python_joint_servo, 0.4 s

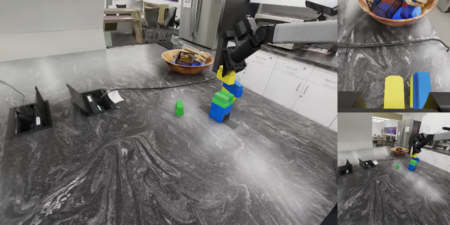R joints -23 119 107 -33 9 9, 489 -225 141, 57 -42 -70, -59 -81 0, 28. Camera 298 563 454, 43 -69 -58, -83 -56 5
arm.servo_j([-0.393, 2.075, 1.863, -0.584, 0.165, 0.164])
arm.gripper.move(0.028)

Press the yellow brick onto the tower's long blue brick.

arm.servo_j([-0.420, 2.066, 1.824, -0.521, 0.207, 0.194])
arm.gripper.move(0.000)
